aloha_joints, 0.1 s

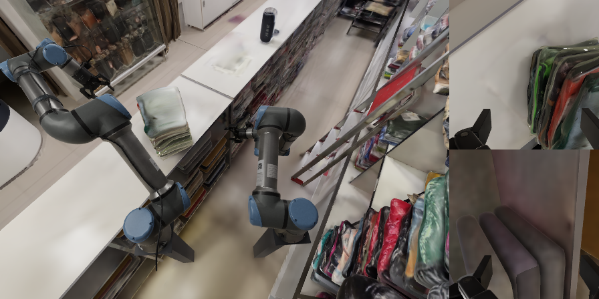R joints 79 -13 90 -191 -28 37, 695 -69 115, 35 83 -44, -35 -32 -88, 88. L joints -52 -137 -36 -121 72 21, 672 566 544, -11 -49 -86, 38 -82 42, 88. Camera -197 1 1326, 53 -3 -85, -7 -100 0
[-0.899, -2.395, -0.629, -2.113, 1.252, 0.361, 1.00, 1.382, -0.223, 1.576, -3.334, -0.493, 0.647, 1.00]

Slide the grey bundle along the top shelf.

[-0.899, -2.395, -0.628, -2.113, 1.252, 0.361, 1.00, 1.412, -0.143, 1.549, -3.393, -0.466, 0.574, 1.00]
